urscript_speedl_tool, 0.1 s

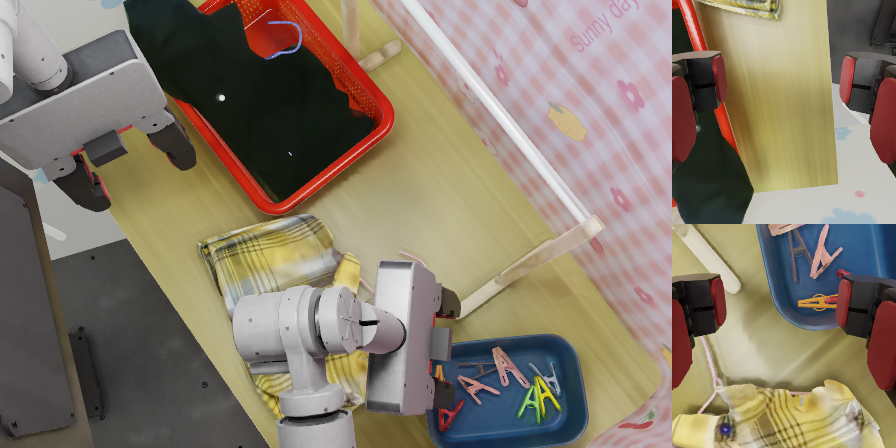R 161 1091 32, 35 93 -4, -11 0 -99, 106. L -273 962 269, 4 100 -8, -91 0 -41, 106. Camera 1187, 0 98 20, 100 0 0

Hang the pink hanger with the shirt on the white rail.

speedl(in_tool([-0.112, -0.111, -0.055, 0.32, -0.60, -0.36]), a=5) # right
rq_move(0) # right
speedl(in_tool([0.000, 0.000, 0.000, 0.00, 0.00, 0.00]), a=5) # left
rq_move(0) # left
